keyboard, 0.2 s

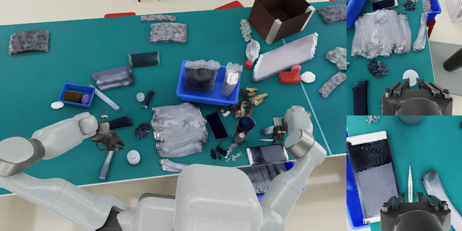R 596 1372 547, 0 100 0, 2 0 100, 28. L -217 1184 427, 42 91 3, 8 0 -100, 20. Camera 1384, 2 89 45, 100 -2 0

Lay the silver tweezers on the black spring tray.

R> d1 r1
